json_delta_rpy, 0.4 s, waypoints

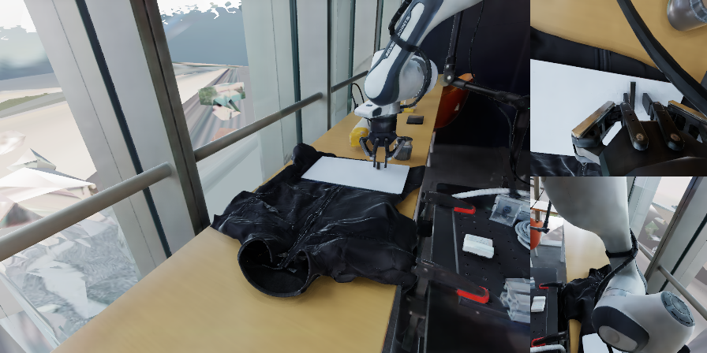R 510 -285 32, -2 -2 -100, -98 -21 2, 29. Camera 347 563 407, 55 -72 -44, -82 -56 -10

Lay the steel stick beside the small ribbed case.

{"arm": {"position": {"x": 3.0, "y": 1.1, "z": -3.2}, "rotation": {"roll": 1.4, "pitch": -0.8, "yaw": 0.0}, "grip": 0.34}}
